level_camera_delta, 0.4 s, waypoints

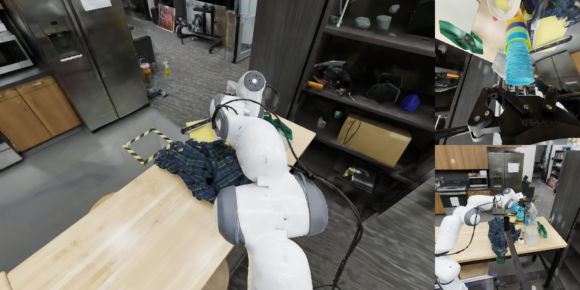R 111 561 820, -2 71 71, -100 0 -2, 88. Camera 904, 1 73 68, 100 -1 0

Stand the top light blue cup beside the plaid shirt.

R499497504500499500501
